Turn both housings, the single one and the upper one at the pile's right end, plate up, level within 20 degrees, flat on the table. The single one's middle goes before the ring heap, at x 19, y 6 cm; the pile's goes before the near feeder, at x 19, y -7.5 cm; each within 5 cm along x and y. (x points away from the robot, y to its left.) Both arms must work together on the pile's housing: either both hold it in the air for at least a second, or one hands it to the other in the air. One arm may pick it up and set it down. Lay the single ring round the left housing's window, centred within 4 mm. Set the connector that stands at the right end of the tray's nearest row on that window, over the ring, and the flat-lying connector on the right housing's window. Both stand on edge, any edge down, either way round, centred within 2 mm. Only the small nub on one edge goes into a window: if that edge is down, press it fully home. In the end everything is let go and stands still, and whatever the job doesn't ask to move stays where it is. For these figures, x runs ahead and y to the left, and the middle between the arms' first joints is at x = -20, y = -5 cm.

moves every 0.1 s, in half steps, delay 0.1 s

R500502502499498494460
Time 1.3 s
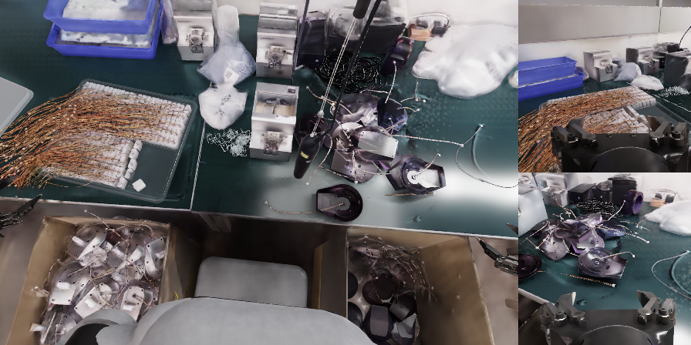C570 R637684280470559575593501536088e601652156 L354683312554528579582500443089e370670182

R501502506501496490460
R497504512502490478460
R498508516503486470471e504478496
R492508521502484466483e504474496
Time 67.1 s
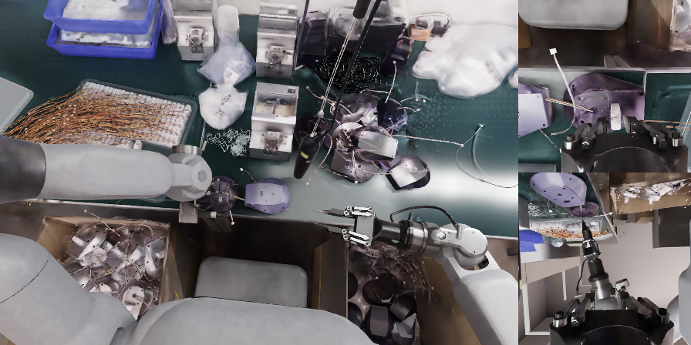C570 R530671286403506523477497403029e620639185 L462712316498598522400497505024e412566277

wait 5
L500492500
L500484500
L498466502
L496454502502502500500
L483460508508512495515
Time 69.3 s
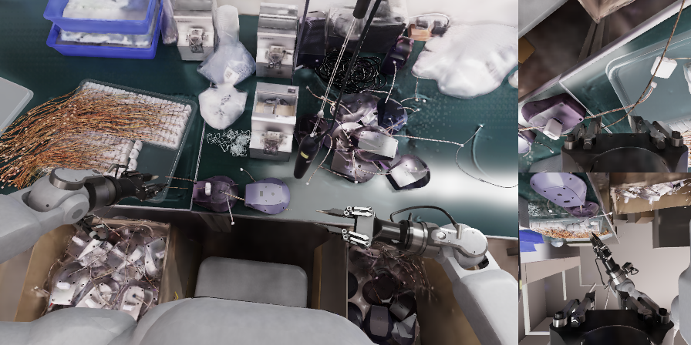C570 R530671286403506523477497403029e620639185 L428707320537584541421505562038e365582234

L421512495508518495500
L417512495510518497500
L423510496510518497500
L447510498504510498500
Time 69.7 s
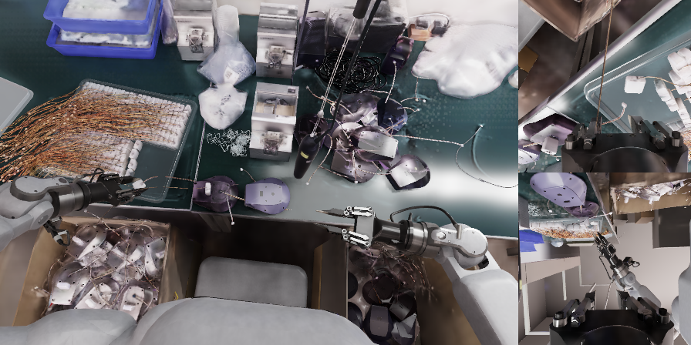C570 R530671286403506523477497403029e620639185 L414709318547579540432503574038e365581230

L456508501504508500500
L462508498506512497500
L458510499506510497500
L470508499504506500500
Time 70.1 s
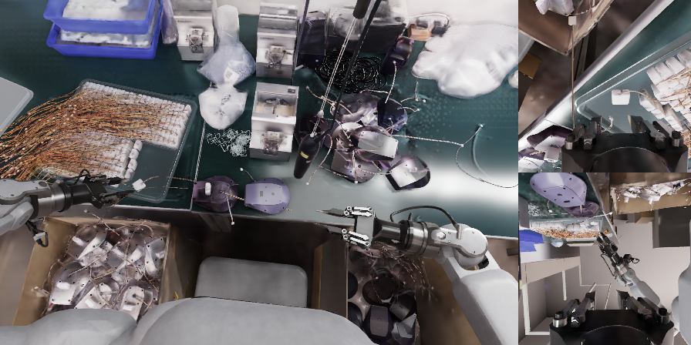C570 R530671286403506523477497403029e620639185 L406710318552576539439501579038e364584230

L482514502502504500500
L491516505502504498500
L492518505502504498500
L492514505
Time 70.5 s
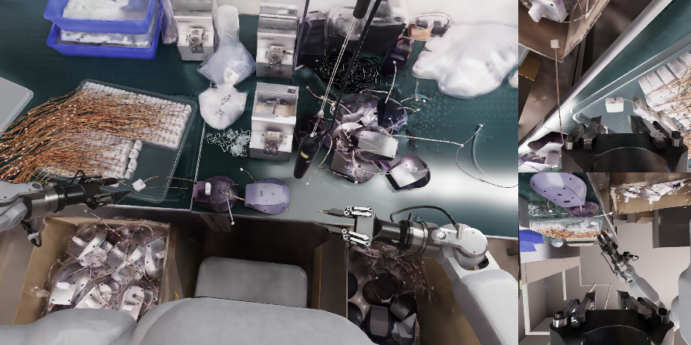C570 R530671286403506523477497403029e620639185 L403712318554575538442500581038e362586231

L500512504e497506512
L505510506
L507512505
L505508506
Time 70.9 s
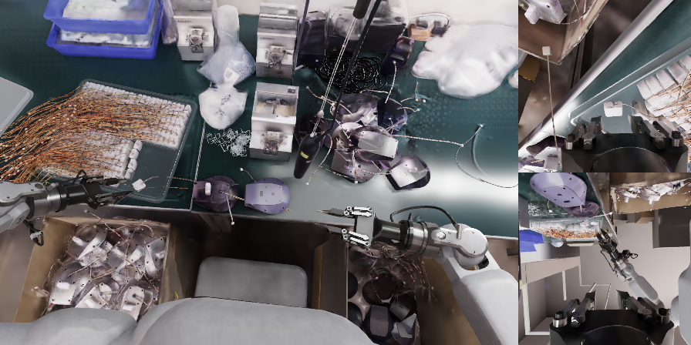C570 R530671286403506523477497403029e620639185 L403715319555574538443500582038e361588233

L502504502
hold
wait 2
L502506502500498500500
L504510502500494500500
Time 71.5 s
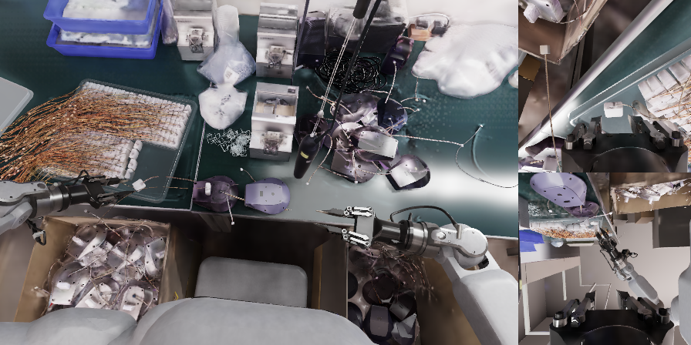C570 R530671286403506523477497403029e620639185 L403715320555574539442500582038e361589233

L512516503500492500500
L516520502500492500500
L516518502500492498500
L512510501
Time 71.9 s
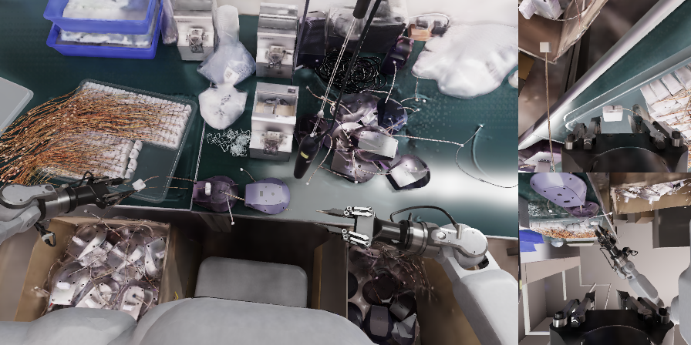C570 R530671286403506523477497403029e620639185 L405718321552574542438499578038e360591234

L508508501
L509510505
L509512507
L507510507
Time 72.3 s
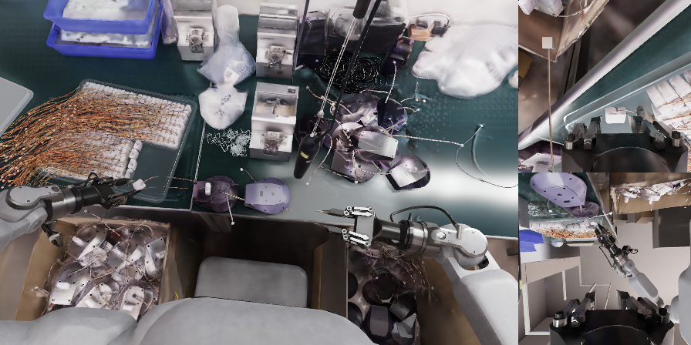C570 R530671286403506523477497403029e620639185 L407720321552574542437500578038e359593234

L505508506
L502506504
L500504502
hold
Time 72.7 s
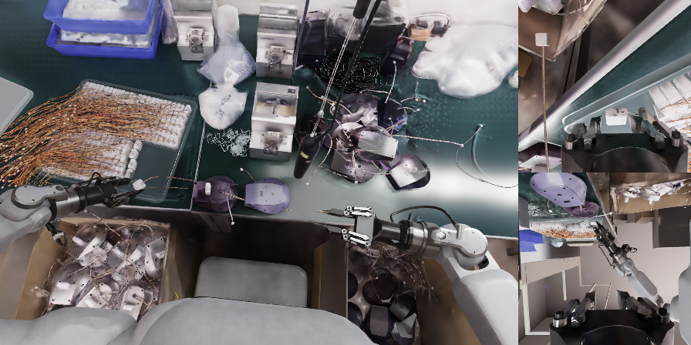C570 R530671286403506523477497403029e620639185 L408722322552574542437500578038e358595235

hold
hold
L500500502500500500488
L500500500500500500488
L500500500500500500491
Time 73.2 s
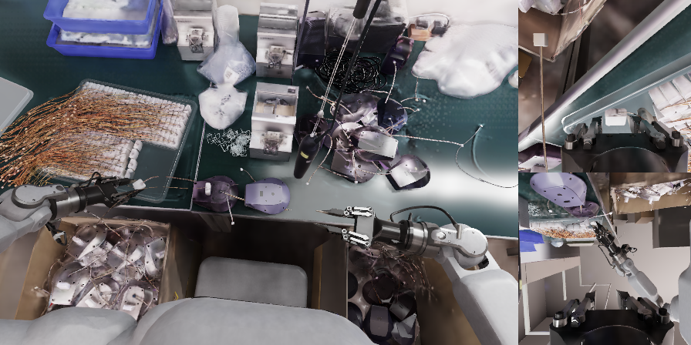C570 R530671286403506523477497403029e620639185 L408722322552574543437500578033e358595235

hold
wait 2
L500492500500500500507
L500484500
L504466500
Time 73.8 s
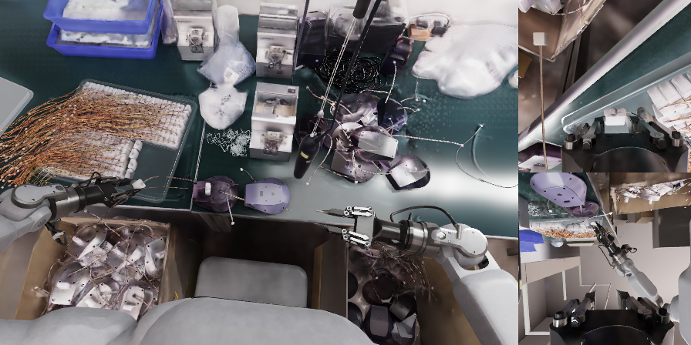C570 R530671286403506523477497403029e620639185 L408721322552574543437500577030e358594234

L506450499498498500500
L518448498492490497500
L532452496485484494500
L552458494481480492500
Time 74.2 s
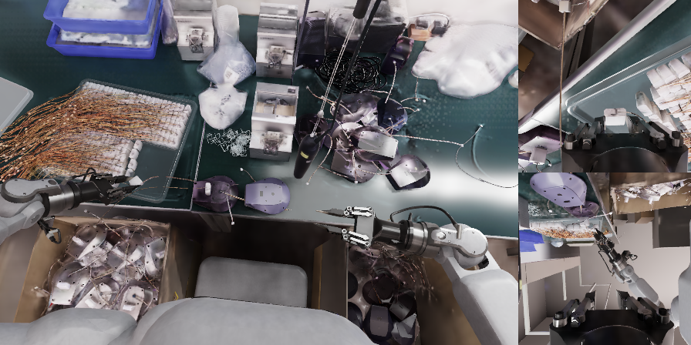C570 R530671286403506523477497403029e620639185 L409713322550576542432505573030e362587232

L560462497477476491500
L568466494475476489500e517476504
L566468497477476489500e517478506
L564472493475476491500
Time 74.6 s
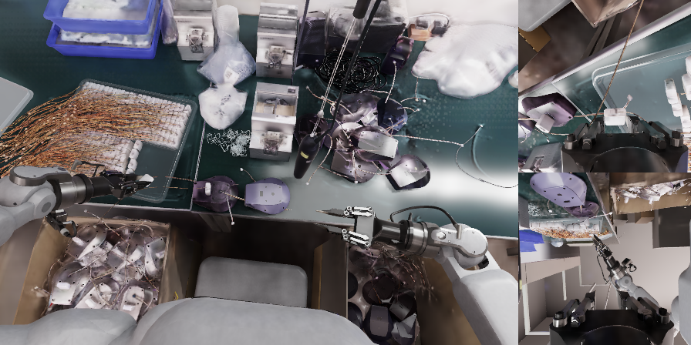C570 R530671286403506523477497403029e620639185 L420706321548579537421522557030e365582232

L563470491475474491500
L564468493477474489500
L564470493475476489500
L562472493475476491500
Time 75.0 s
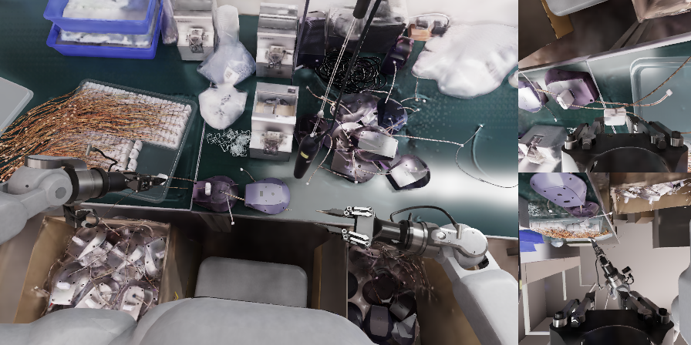C570 R530671286403506523477497403029e620639185 L432700320548582532413538533030e367579233

L562470495477476491500
L561472491475476491500
L559472491475474491500
L560476493475474491500
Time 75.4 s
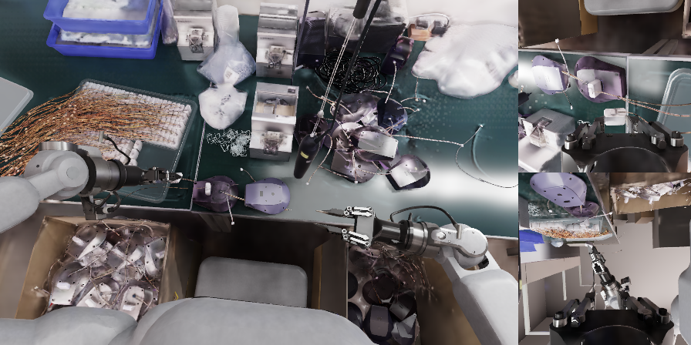C570 R530671286403506523477497403029e620639185 L444694319548584526413548507030e372575238

L557480492475476491500
L553492492473476491500
L550502496473474493500
L546512497475474493500
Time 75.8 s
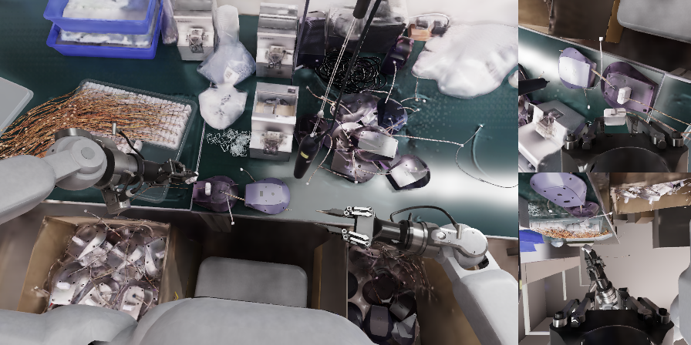C570 R530671286403506523477497403029e620639185 L456691317550584519418553479030e381568246

L546516495475474493500e529494545
L544518493473472491500
L548514495473474491500
L546516497473474493500
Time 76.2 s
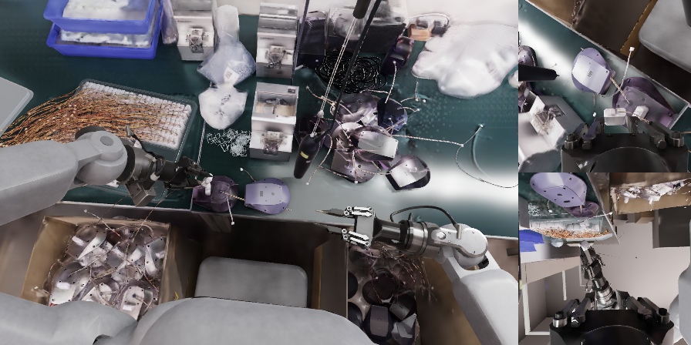C570 R530671286403506523477497403029e620639185 L466694316553584513429552452030e388566255

L546516497475474493500
L546518495475474493500e515514543
L546516495473474491500e511518541
L548514495473474489500
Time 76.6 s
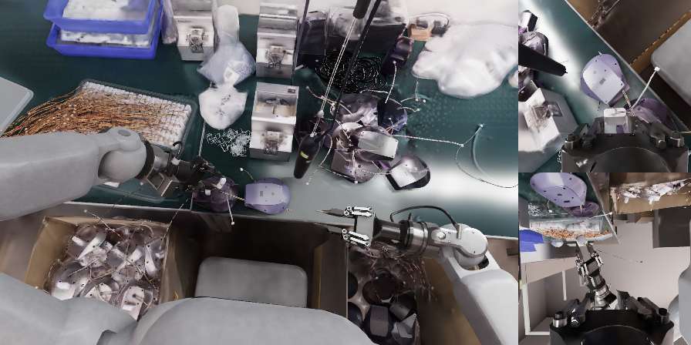C570 R530671286403506523477497403029e620639185 L475697316556583508444544429030e393567264

L546516497475472491500
L546516495473472493500
L547516493473474493500
L548516497475474491500e502528538
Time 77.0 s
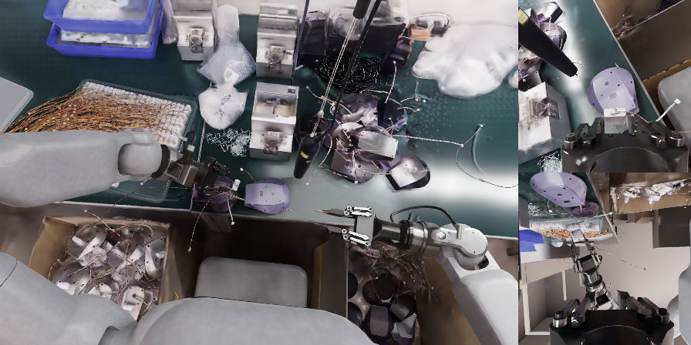C570 R530671286403506523477497403029e620639185 L484700315560580504464531412030e396570272

L548516495475474491500e498534538
L548514495473472489500
L548514495473472491500
L542520495477476492500
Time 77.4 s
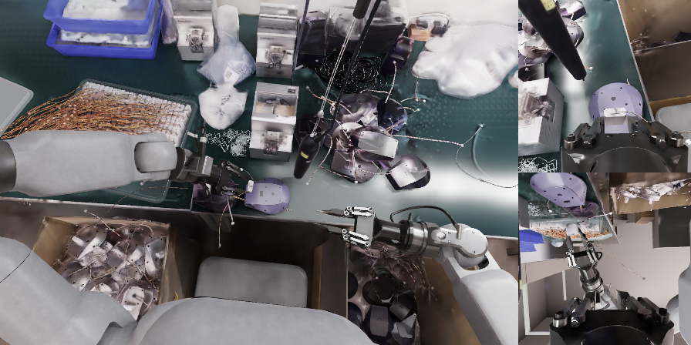C570 R530671286403506523477497403029e620639185 L494703314565576502486514402030e397576279

L538522496481482492500
L524518497487488495500
L512518499494494499500
L508518499496496498500
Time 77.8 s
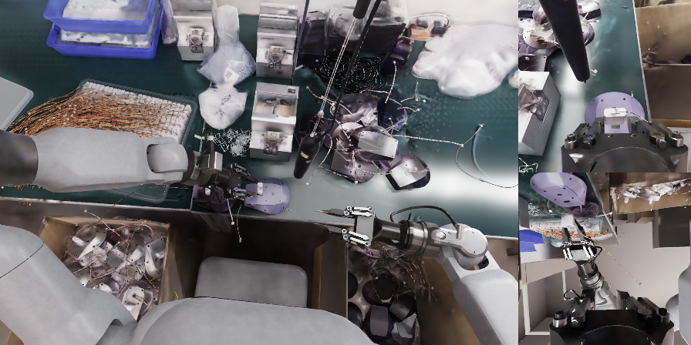C570 R530671286403506523477497403029e620639185 L500707313568574501498503400030e399581285

L506518499
L504514502
L504514502498498498500
L504508500e495512507
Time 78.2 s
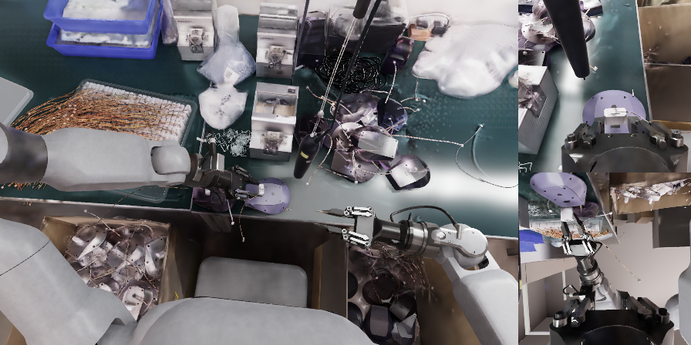C570 R530671286403506523477497403029e620639185 L501711313568573500500501400030e400583288

L502510500
L502510502
L502510502
L502504502
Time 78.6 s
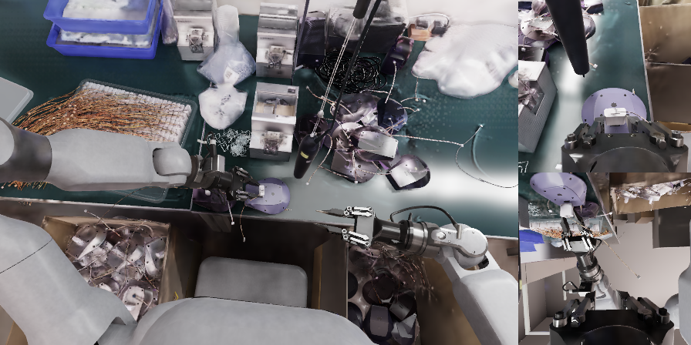C570 R530671286403506523477497403029e620639185 L501713313569573500500500400030e400585289

hold
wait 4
L500500500502502500500
L498502498
L498502498504502500500
